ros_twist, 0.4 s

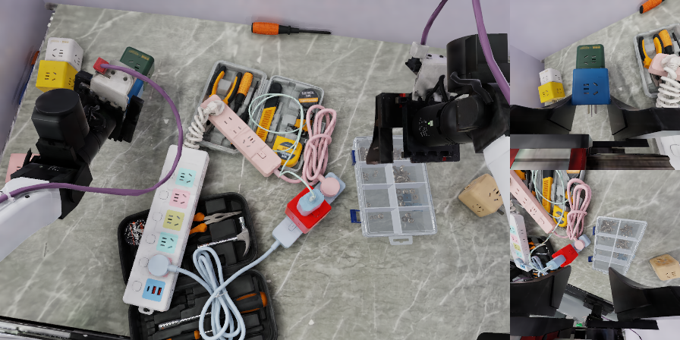R 411 -194 174, 25 29 -93, 24 -94 -23, 78. L 469 305 112, 90 -6 -43, -21 -93 -30, 60. Camera 157 -3 787, 30 5 -95, 15 -99 0

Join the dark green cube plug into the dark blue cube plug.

right_twist: {linear: {x: 0.015, y: -0.113, z: -0.045}, angular: {x: -0.23, y: 0.06, z: 0.34}}
right_gripper: {position: 0.088}
left_twist: {linear: {x: 0.040, y: 0.067, z: -0.049}, angular: {x: -0.25, y: 0.04, z: 0.16}}
left_gripper: {position: 0.044}
